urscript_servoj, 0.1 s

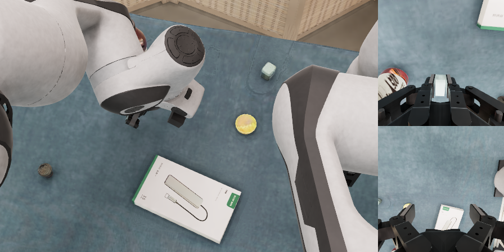R joints 0 -40 1 -153 1 111 45, 324 -243 302, -3 0 -100, -100 -1 3, 85. L joints -7 11 -15 -141 38 141 2, 439 124 74, 7 34 -94, -98 19 0, 17. Camera 18 -69 1003, 40 7 -91, 18 -98 0
servoj([0.0017, -0.7031, 0.0093, -2.6758, 0.0117, 1.9419, 0.7809]) # right
rq_move(0) # right
servoj([-0.1234, 0.1992, -0.2557, -2.4538, 0.6691, 2.4628, 0.0377]) # left
rq_move(204) # left

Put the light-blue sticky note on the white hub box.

servoj([-0.1247, 0.2055, -0.2561, -2.4477, 0.6707, 2.4624, 0.0348]) # left
rq_move(254) # left
